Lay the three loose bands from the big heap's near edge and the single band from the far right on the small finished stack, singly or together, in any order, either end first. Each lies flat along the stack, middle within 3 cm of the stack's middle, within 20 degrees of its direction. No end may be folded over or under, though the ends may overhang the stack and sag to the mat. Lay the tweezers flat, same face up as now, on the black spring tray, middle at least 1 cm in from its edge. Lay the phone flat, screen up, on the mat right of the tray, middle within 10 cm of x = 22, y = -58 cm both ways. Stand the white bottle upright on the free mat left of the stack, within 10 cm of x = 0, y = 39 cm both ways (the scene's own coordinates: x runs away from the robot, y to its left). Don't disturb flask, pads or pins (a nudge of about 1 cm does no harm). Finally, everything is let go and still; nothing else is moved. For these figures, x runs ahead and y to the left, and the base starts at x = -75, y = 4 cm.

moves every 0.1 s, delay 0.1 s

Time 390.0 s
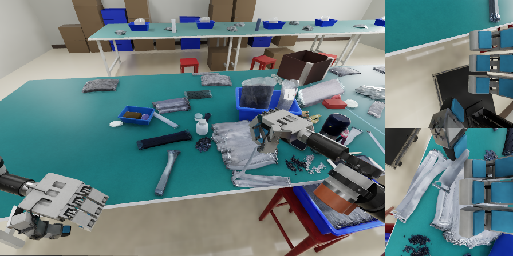C542 R565622359497600494491494401000e647620280 L415646293503600504594496533018e326583264 E500541

R507506498
R506507498500499500500
R508510498
R510512498
R510511497
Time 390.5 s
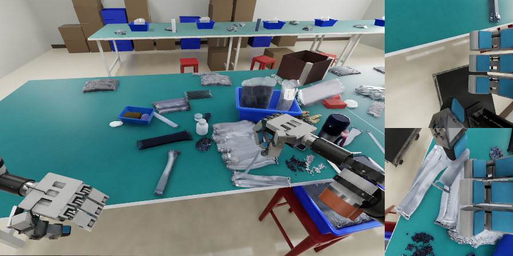C542 R569626358497600495492494400000e651621275 L415646293503600504594496533018e326583264 E500541

R509510497
R509510498
R509511498
R510512497
R510511497
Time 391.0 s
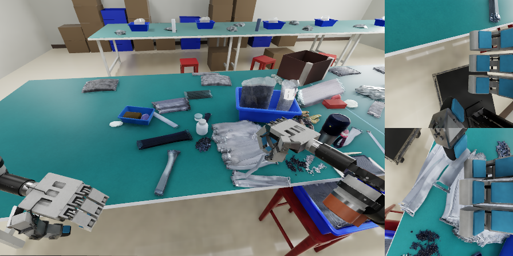C542 R574631357497600495492494400000e654623269 L415646293503600504594496533018e326583264 E500541

R510511497
R510511497
R506507499
R506507499500499500500
R508509498
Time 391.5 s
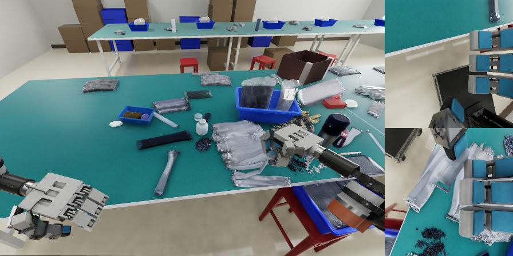C541 R579633356496600495490494401000e655622262 L414644296503600504595496531018e324581269 E500541

R510511497
R510511497
R510511497
R510511497
R508509498
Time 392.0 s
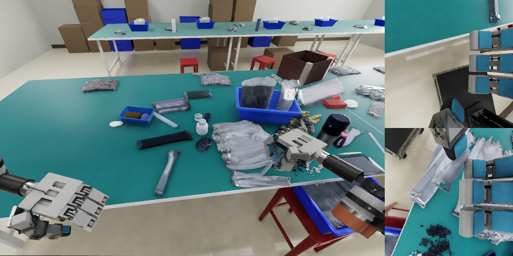C542 R583640355497600495493494400000e658625259 L415646293503600504594496533018e326583264 E500541

R507509498
R507511498
R508513498
R508513497
R508512497
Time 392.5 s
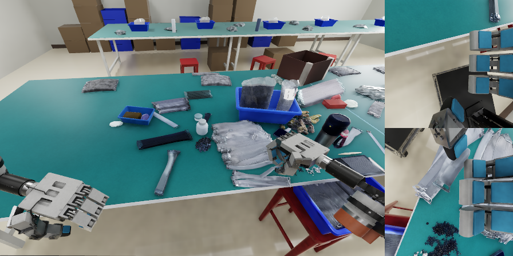C542 R587646354497600495493494400000e659626254 L415646293503600504594496533018e326583264 E500541

R506510498
R506510498500499500500
R507511498
R507511498
R506509498
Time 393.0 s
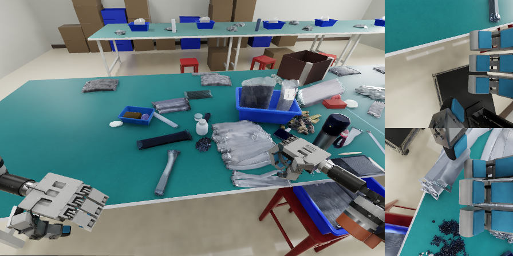C542 R591651353497600495494495400000e659627250 L415646293503600504594496533018e326583264 E500541

R505508498
R504508498
R503507499
R503506499
R503506499
